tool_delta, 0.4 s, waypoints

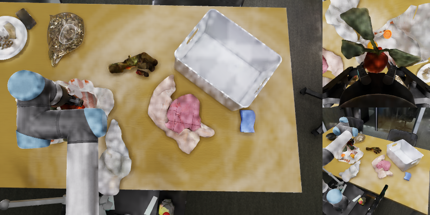R -338 821 168, -2 100 7, -96 -4 26, 65. Camera 1050, 1 99 17, 100 -1 0

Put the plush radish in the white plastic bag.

R552546502496508572460
